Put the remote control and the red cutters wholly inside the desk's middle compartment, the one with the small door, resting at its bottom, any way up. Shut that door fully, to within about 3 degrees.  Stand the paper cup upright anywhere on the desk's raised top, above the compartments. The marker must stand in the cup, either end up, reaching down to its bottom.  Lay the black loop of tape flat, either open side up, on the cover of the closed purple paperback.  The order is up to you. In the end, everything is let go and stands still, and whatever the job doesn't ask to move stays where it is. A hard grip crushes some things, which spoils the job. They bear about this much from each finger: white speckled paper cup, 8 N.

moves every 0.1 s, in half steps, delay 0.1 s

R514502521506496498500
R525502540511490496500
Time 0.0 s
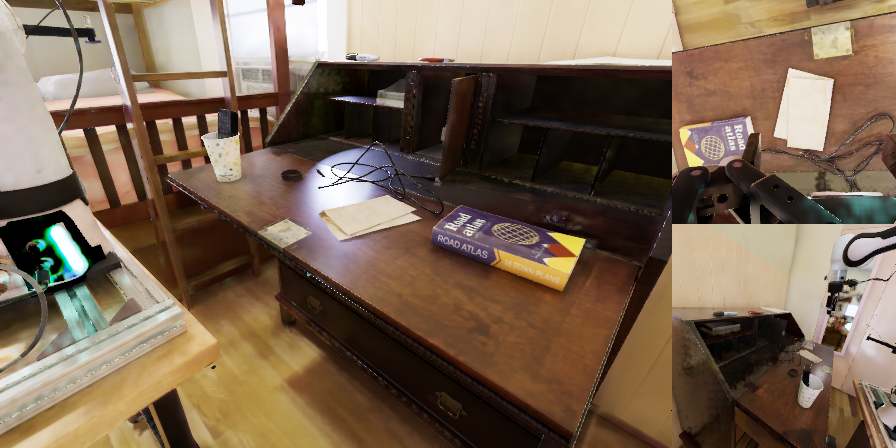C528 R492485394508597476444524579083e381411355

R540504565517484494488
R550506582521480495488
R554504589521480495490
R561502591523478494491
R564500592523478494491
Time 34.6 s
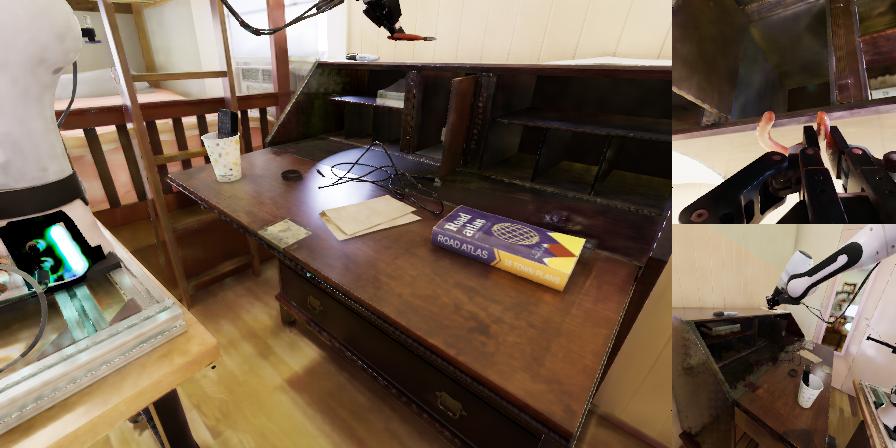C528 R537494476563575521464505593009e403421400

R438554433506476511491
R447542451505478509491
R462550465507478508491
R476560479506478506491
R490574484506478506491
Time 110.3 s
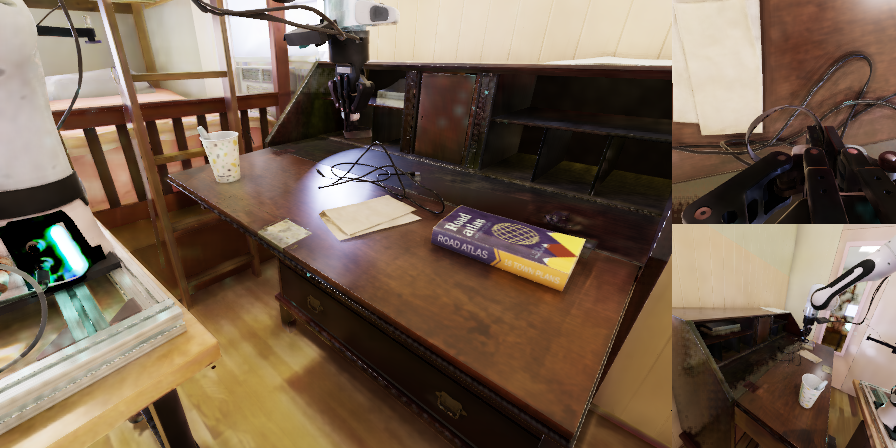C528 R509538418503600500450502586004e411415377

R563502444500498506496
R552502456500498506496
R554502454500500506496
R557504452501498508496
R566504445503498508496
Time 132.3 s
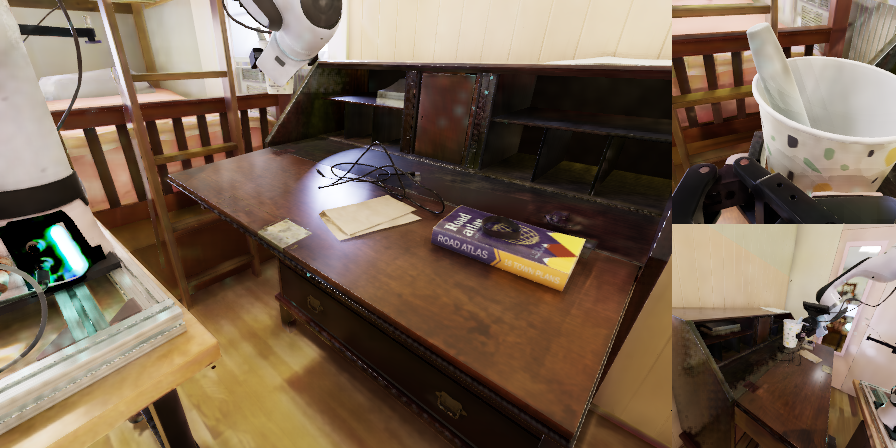C528 R466508473467528590594498535077e406413372

R580478523497522503500
R584478523497522503500
R596472526497524503500
R579478521499520503500
R582478522499522503500
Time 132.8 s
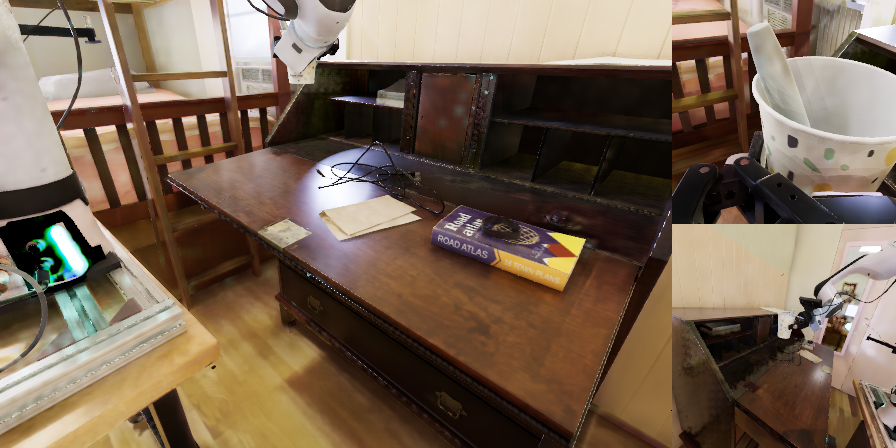C528 R478503476475527593596498527077e407414374

R587478525497524503500
R598474527497526503500
R578478523497520503500
R581476525499520504500
R585476525499522504500
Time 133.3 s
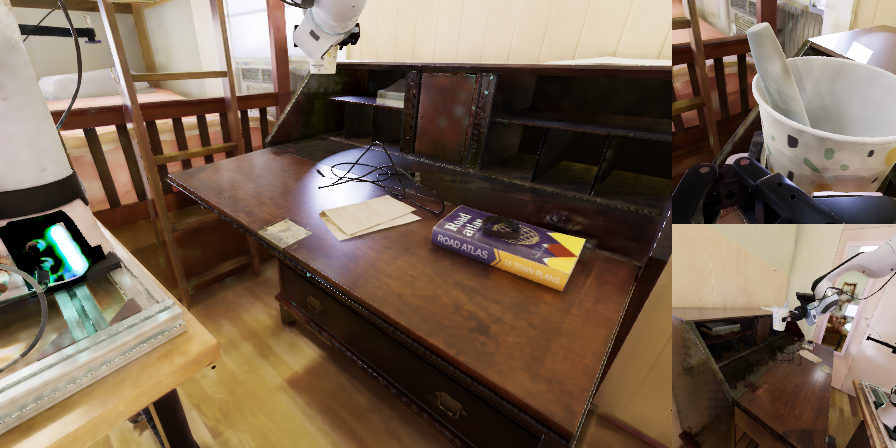C528 R493498480485527595599498517077e410415376

R598472527499526504500
R580478523498522505500
R583476524498522505500
R587474525499522503500
R597470530499526503500
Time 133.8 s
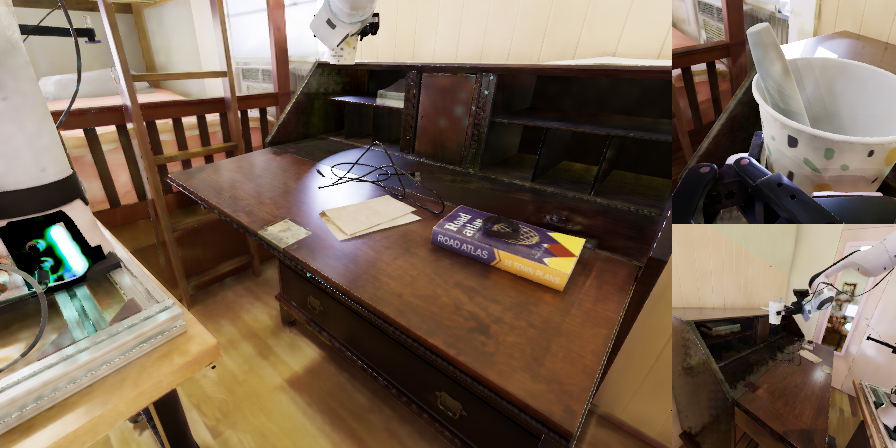C528 R506492483495527596600498506077e414416379

R579478525499522503500
R580478529499522504500
R585476532499522504500
R595472537499526504500
R577478532499522504500
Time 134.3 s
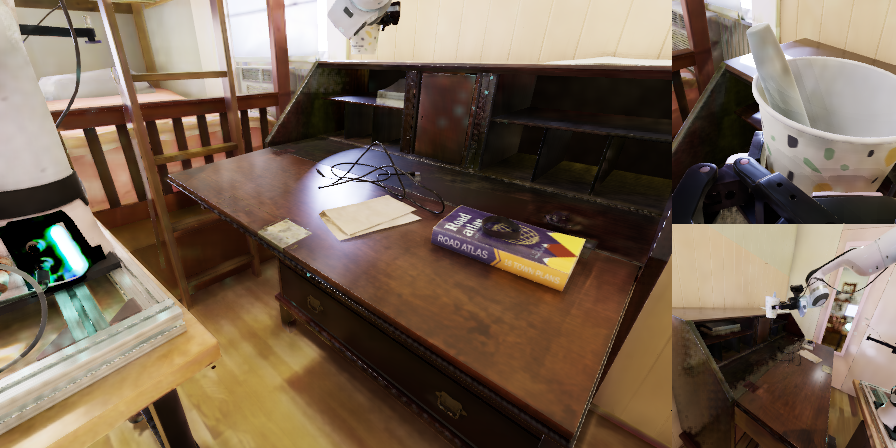C528 R519488486504526596600498497077e417418382

R577482539499522504500
R582484546499524504500
R593484552499526504500
R575488546499522504500
R575494552499522504500
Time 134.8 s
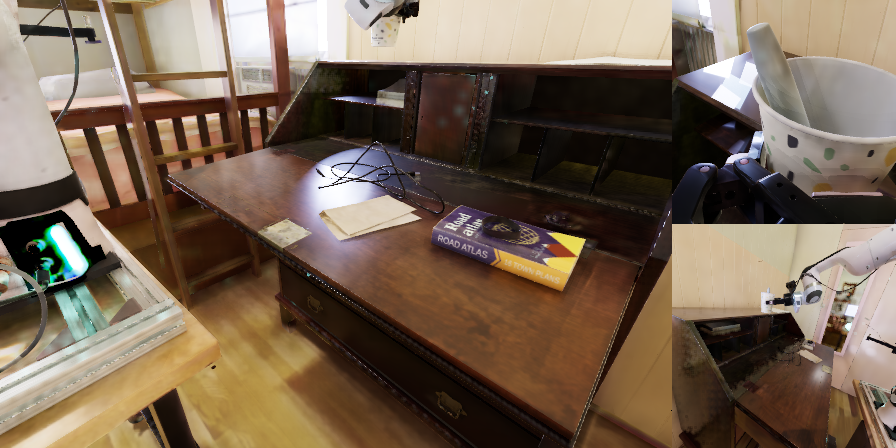C528 R533484492514526595599498486077e422422387

R580496559499524504500
R587496567501528504500
R571498558501522504500
R571502562501522504500
R574506565501524504500
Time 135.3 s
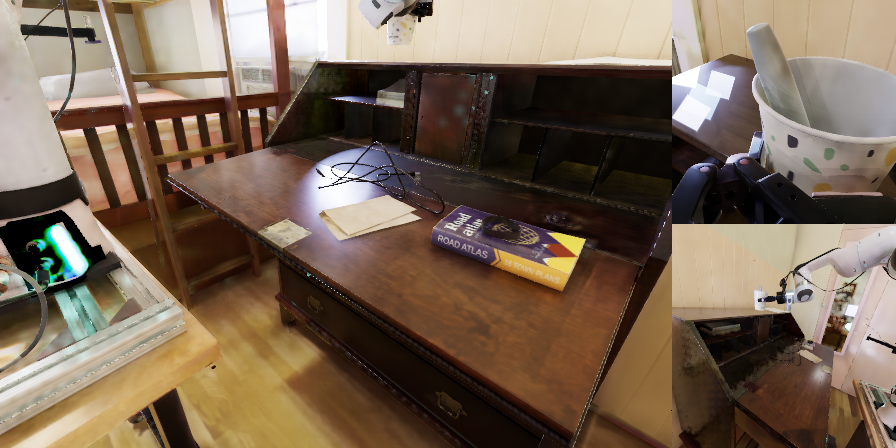C528 R544484501523526594597499476077e428429394

R581506573501528502500
R564504562501522502500
R566508566501522502500
R570508567501524504500
R565506560503524503500
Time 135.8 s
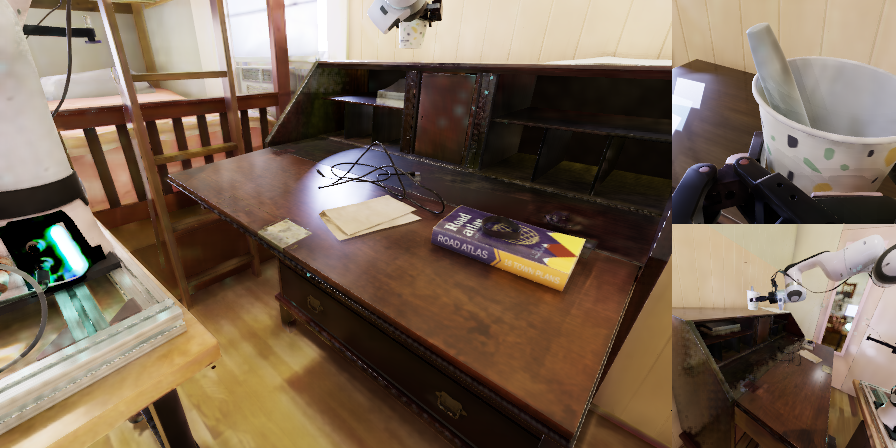C528 R554485510532527591595499467077e433436401

R555514553503520503500
R543522544503518501500
R534526530503514501500
R525528523503512501500
R518516515503510501500
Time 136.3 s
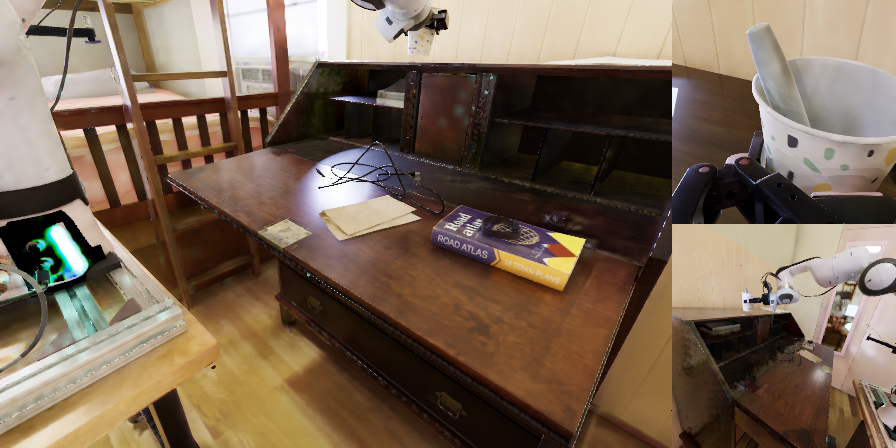C528 R561490517537527589592499461077e437445408

R512514511503510501500
R511510507502510499500
R508512506502508499500
R506510504499508498500
R506512504499508498500
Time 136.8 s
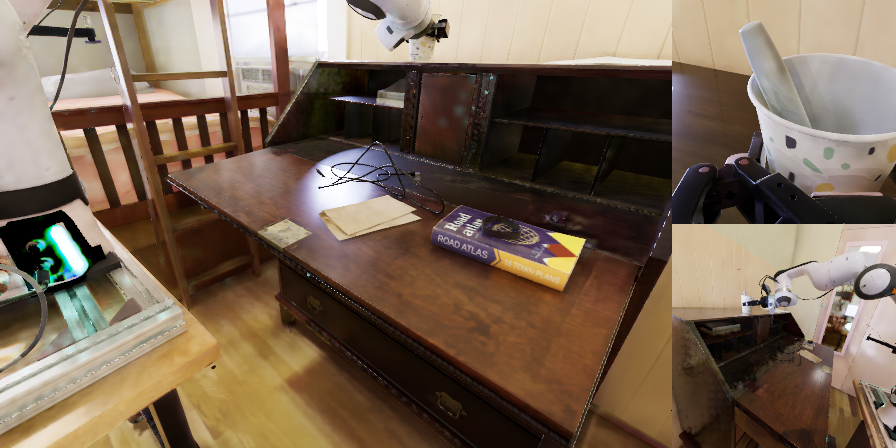C528 R562495518538527589592501460077e439448409

R506512504499508498500
R506512504501508497500
R505512502501508497500
R505508502501508497500
R505504502499506498500
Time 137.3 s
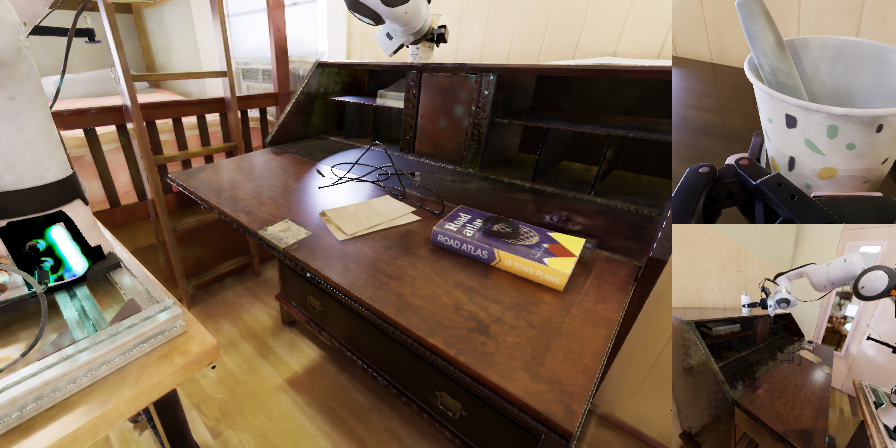C528 R562498518539526588592501460077e439449410

R505498502499506498506
R505496502500506500506
R505496502500506500505
R503496501500506500500
R503498501500506500500
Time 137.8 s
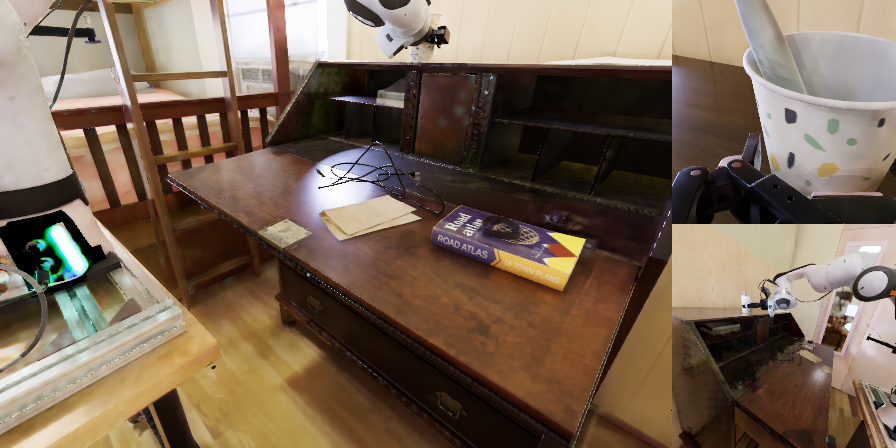C528 R562498518539526588591500459083e439450410

hold
hold
hold
hold
hold
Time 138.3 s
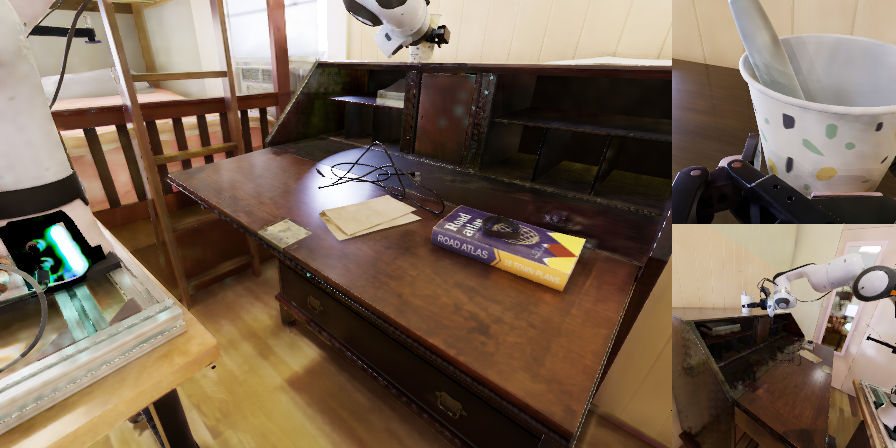C528 R563497518541526587590501457083e439450410

hold
hold
hold
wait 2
R492500490
R485500480
